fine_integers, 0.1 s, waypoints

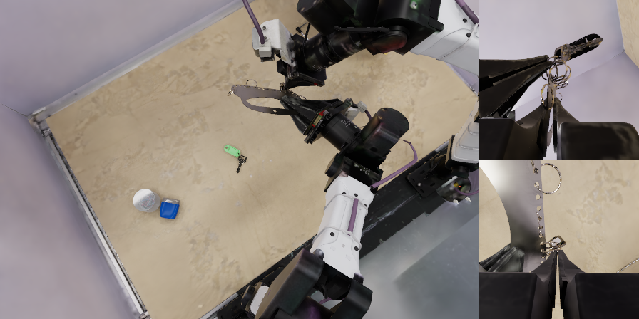R 356 1 254, 34 48 -81, 85 -52 5, 2. L 320 25 259, 98 13 -15, -20 50 -84, 5. Camera 159 252 809, 20 -14 -97, -55 -83 0
35593,141,25393,-23995,-13655,-8178,183,32037,2513,25907,-9620,14793,-6463,454

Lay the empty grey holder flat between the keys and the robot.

36383,-373,24792,-24427,-13625,-8275,0,32160,2278,25551,-9350,15098,-6397,0
